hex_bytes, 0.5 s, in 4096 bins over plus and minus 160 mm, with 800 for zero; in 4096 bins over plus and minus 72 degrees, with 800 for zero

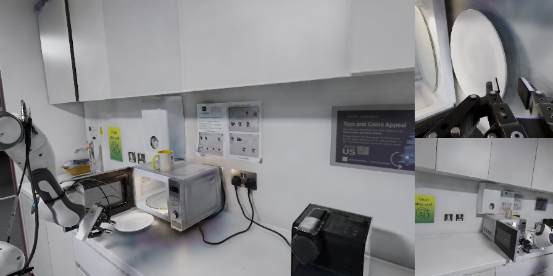R -462 542 1032, 53 59 60, -41 81 -43, 30. Camera 580, 0 14 99, 100 4 0

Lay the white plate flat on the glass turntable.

806848839800800800A7C
